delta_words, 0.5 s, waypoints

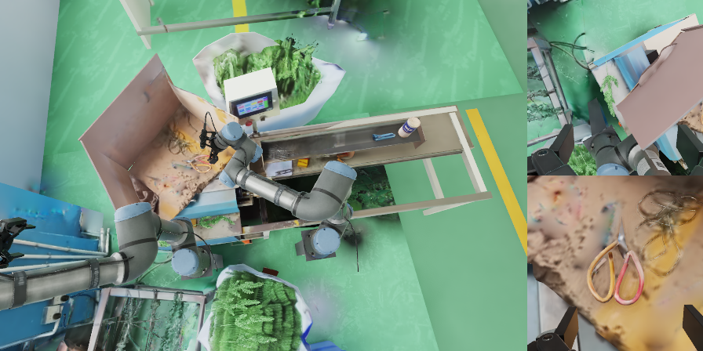R -268 1255 522, -48 87 7, 3 -6 100, 88. L -755 892 65, 4 98 20, 32 -20 92, 87. Camera 1447, 0 95 30, 100 0 0

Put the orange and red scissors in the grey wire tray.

R left 140 down 126 away 14 tipnear 3 tipleft 3 L right 0 tipaway 0 open 1
